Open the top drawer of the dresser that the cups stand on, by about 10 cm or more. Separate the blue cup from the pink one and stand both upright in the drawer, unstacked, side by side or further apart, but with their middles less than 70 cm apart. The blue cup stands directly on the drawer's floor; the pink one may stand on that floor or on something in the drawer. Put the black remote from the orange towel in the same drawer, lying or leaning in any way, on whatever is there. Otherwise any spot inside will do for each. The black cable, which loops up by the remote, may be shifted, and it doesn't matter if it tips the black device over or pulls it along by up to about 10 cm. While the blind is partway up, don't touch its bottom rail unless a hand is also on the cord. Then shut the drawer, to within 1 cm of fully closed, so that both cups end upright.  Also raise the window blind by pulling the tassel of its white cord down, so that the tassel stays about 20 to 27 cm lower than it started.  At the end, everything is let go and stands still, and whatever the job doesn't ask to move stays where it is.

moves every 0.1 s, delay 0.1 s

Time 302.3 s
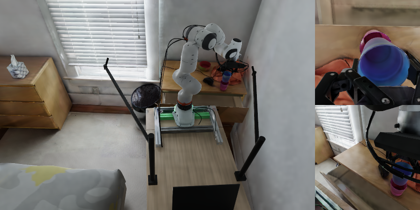C545 R657788636501600504400501507075e573665572

hold
hold
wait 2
R502500485
R504500470
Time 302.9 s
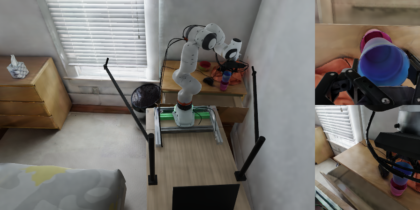C545 R658788636501600504400501507075e573665571

R503500469
R503499461
R502497456501497500490
R501496450501497499490
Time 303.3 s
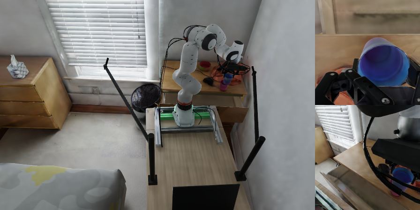C545 R660790627501600503400500509075e573664570

R499495459501497499490
R498506464502497499490
R497517468501497499490
R498526469501497500490
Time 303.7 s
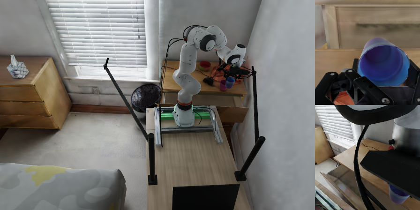C545 R661792616501600504400501508075e572664567

R498536477
R499543486
R500549495
R500539499
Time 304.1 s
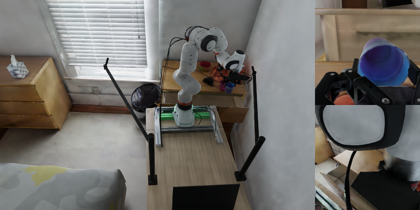C545 R661803610502600503400502508075e576665569

R500540501
R500540503502498501490
R500545505503498501490
R499536505503499501490
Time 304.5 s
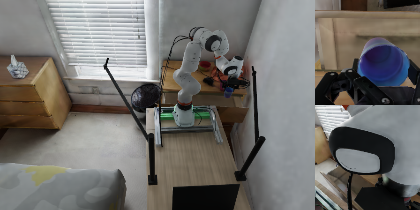C545 R661815610502600503400502507075e584668574

R499539504
R501541504
R502545504
R503536504
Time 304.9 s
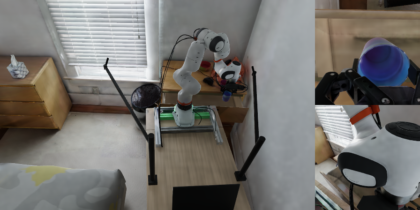C545 R660826610502600503400502507075e592673579

R504539504
R505542505
R505547505
R505538504
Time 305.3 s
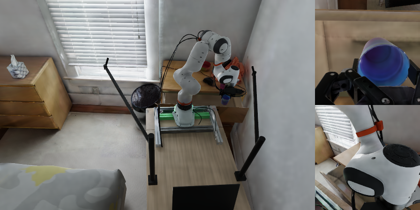C545 R660836610502600503400502507075e599678583

R505541504
R505543505
R505547506
R504538506
